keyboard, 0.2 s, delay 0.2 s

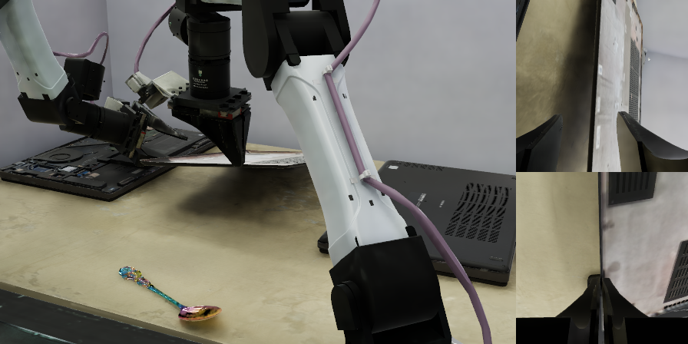R -36 297 924, -1 99 11, 42 -9 90, 3. L -152 353 1160, 80 37 47, 35 -93 14, 40. Camera 418, 0 33 94, 100 0 0

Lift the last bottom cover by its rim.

R> r1 x3 L> d20 f1 s3 k1 l2
